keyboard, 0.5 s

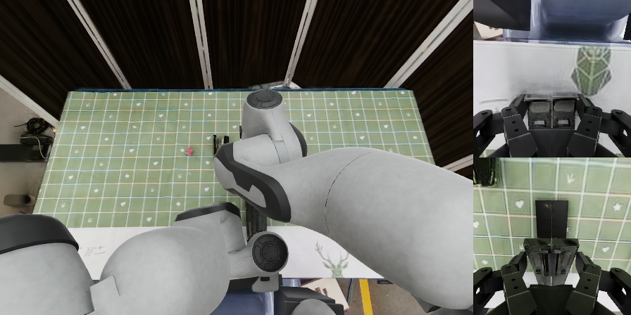R 55 737 222, 1 98 -20, 100 0 4, 60. L 63 846 12, 0 100 1, -100 0 -4, 60. Camera 860, 0 93 37, 100 0 0

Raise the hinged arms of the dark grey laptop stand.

R> s1 z25 L> z25
